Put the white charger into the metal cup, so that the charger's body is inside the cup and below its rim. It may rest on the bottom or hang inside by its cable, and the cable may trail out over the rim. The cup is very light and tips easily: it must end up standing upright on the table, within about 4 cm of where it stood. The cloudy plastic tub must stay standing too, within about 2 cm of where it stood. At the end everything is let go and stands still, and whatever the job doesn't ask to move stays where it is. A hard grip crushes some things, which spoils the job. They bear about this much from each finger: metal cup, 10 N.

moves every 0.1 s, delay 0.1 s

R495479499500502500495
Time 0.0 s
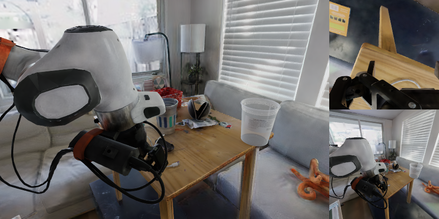C522 R481584343516597519414504551089e369488276

R491458497500504501495
R486436497501506501492
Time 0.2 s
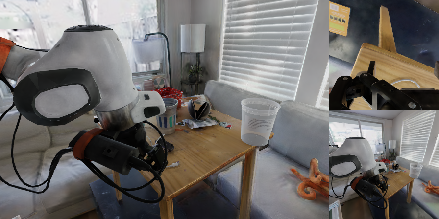C522 R481583343516597518414504552086e369488276

R484422496501507500495
R484422502502508500491
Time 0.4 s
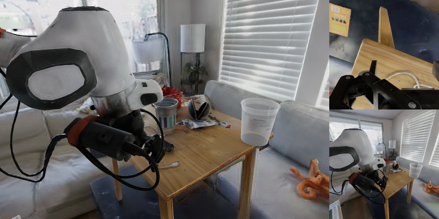C522 R480575343516597518416504553081e366490274

R484427507502509501500
R489437521501510502493
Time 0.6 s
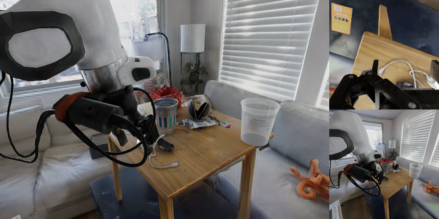C522 R478563344517597518417504556077e362492272

R493445533501511503500
R498450546500511503494
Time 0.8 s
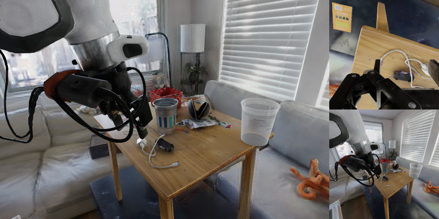C522 R476554346518596519420503560073e360493272

R501453555500511504500
R503455560500511505493
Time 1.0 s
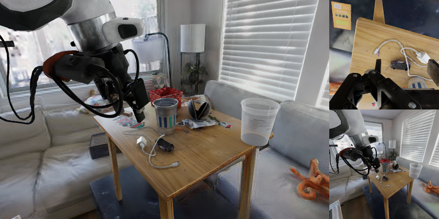C522 R475546353520596519423503564070e361491275

R505456561500511505500
R505469543499508505500
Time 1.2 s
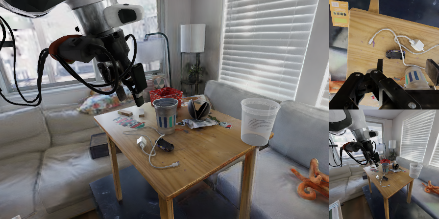C522 R475540361520596519427502568066e365489279

R504481526499505504500
R503491511499503504500
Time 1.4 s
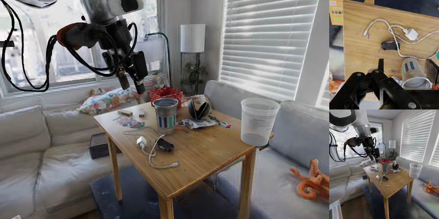C522 R476535368520596518429502571065e368486282

R500494504500502503500
R498494502500502503500
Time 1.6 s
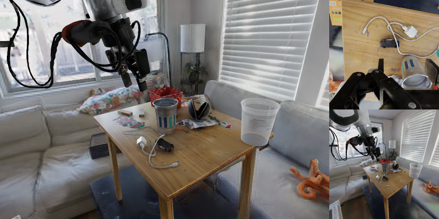C522 R477535370519597517430502571065e370485284

R497494501500502503500
R498495501
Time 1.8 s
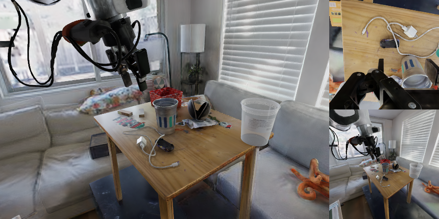C522 R476535370518597517430501572065e370485284

R500497501
hold
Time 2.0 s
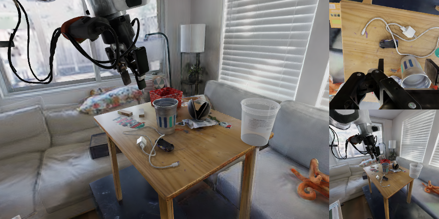C522 R476533370518597517431500572065e371485285

hold
hold
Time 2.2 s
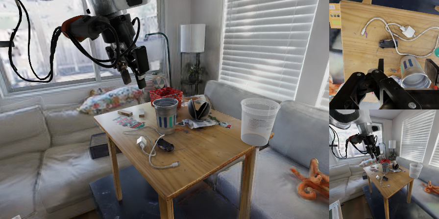C522 R476533370517597517431500572065e371485285

hold
hold
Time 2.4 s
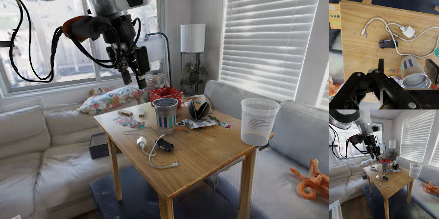C522 R476534370517597516431500572065e371485285

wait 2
R498510505496494499500
R497521511491487498500
R497530516486482498500
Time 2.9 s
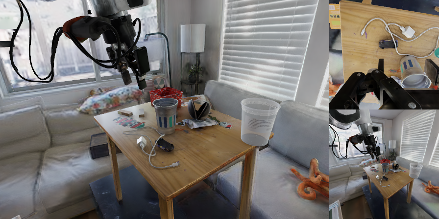C522 R476534371516597516430500571065e372484286

R498537518483479497500
R499539518482478497500
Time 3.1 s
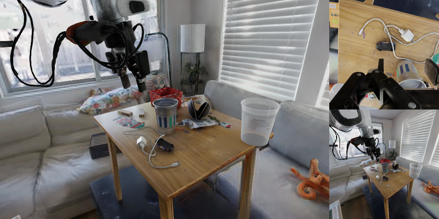C522 R475538373516598511424505565065e374484288

R500538518482477497500
R501536517483477496500
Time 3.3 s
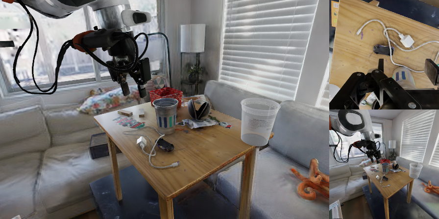C522 R474544376515599504418510557065e377483291

R502535518483476496500
R502533518484476496500
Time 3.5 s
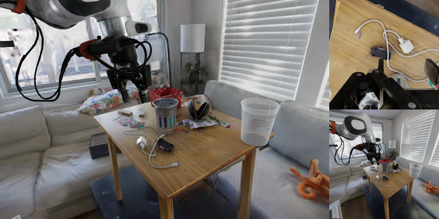C522 R473550379515599497413515547065e380482294

R503532519484477496500
R504532520484477496500
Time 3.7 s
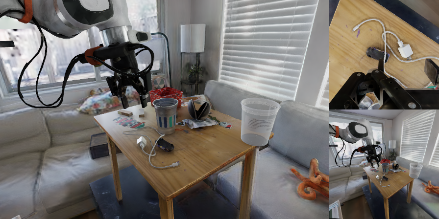C522 R473555381517598490409519536065e383481297

R505533521484476496500
R506534518485477496500
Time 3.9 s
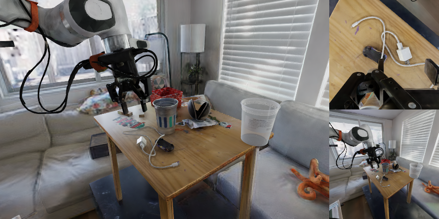C522 R472560383519597484406522525065e385481300

R508532515487478497500
R508527511489481497500
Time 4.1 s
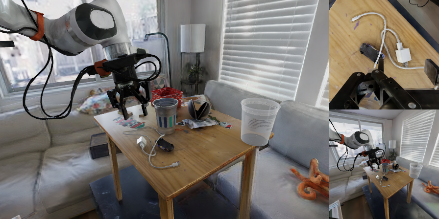C522 R472565385521595478404525513065e388480304

R509522507492484497500
R508518504493486497500
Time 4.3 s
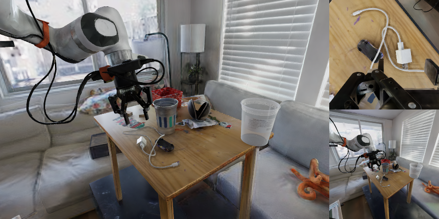C522 R473569387523594474403525505065e390480307

R506515502495488497500
R505514501496489498500
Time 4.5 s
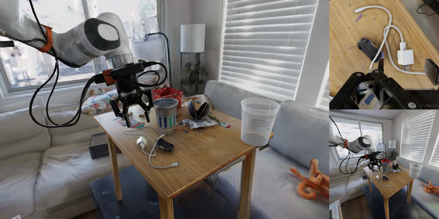C522 R474572387525593472403526499065e392480309

R504513501497490498500
R503512501497491498500
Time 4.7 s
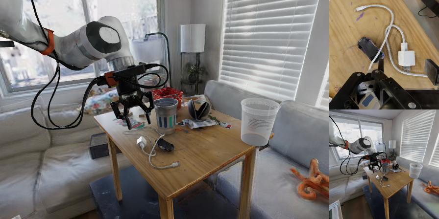C522 R474574387526592471403526496065e392481310

R503512501497491497500
R502512501497491497500
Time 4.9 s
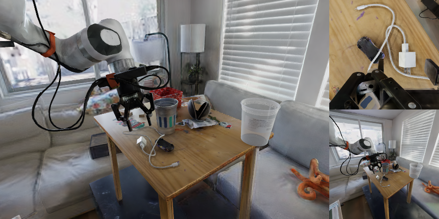C522 R475575387526592470404525494065e393481310

R502510501498491498500
R501507501499493498500
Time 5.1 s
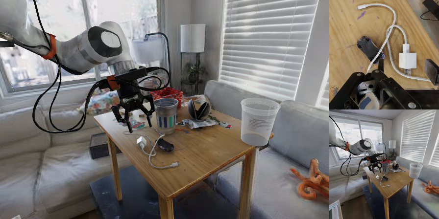C522 R475576387527591469404526491065e393481311

R502505502500494498500
R502503502500494498500
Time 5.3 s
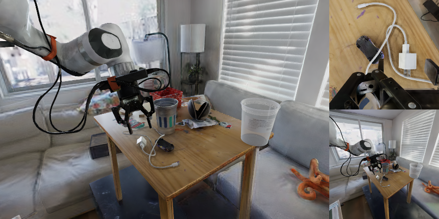C522 R475577386527591469404525490065e394481311

R501503502500494498500
R501503501500494498500
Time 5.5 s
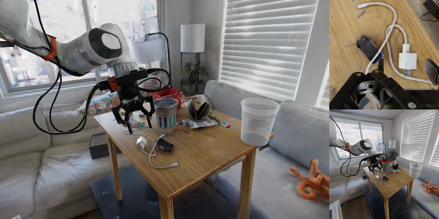C522 R475577387528591469404526490065e394481311

R500503501500496498500
hold
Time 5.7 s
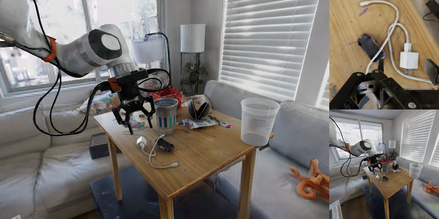C522 R475578387529591469404526487065e394481311

hold
R499498498
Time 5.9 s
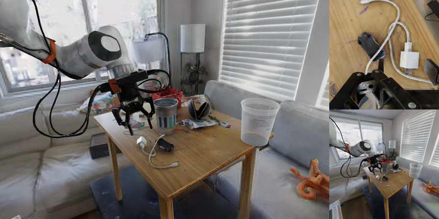C522 R475578387530590469405527486065e393481311

R499497498
R499497498
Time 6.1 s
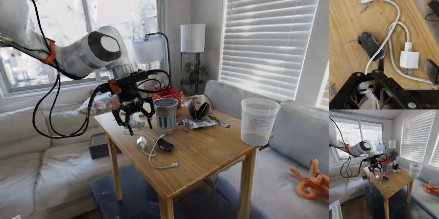C522 R475578387530590470405527485065e393481311

R500498499
hold
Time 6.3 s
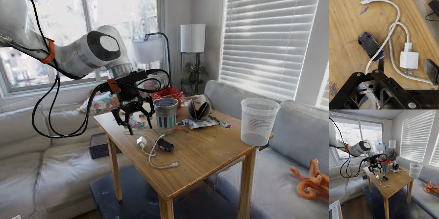C522 R475578387531590470405528485065e393481311

hold
hold
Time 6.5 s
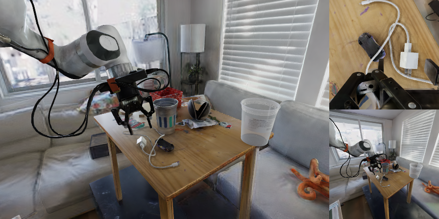C522 R475578387531590470405528485065e393481311

hold
R502509499
R503516497
R504521497
R505518497
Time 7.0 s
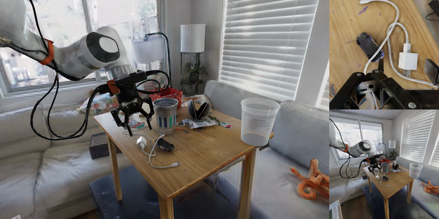C522 R475580386531590470405527485065e393481311

R506516498
R507515500
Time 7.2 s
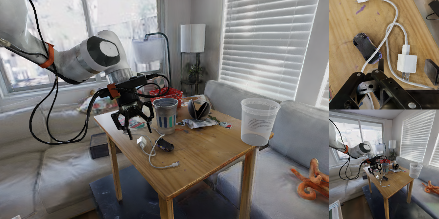C522 R475582386531590470405527484065e393481311

R507514500
R507514500
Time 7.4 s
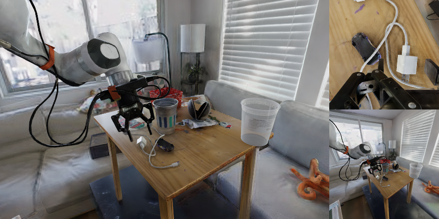C522 R475584385531590470405527483065e393481311

R507514500
R507514500
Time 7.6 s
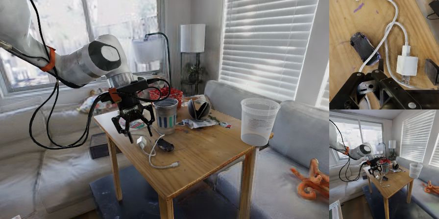C522 R475585385531590470405527483065e394481311

R507514500
R507511500501503499460
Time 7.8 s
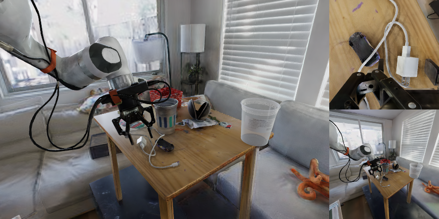C522 R475587385531590470405527483065e394481312

R507508501501503499460
R506505501500503499460
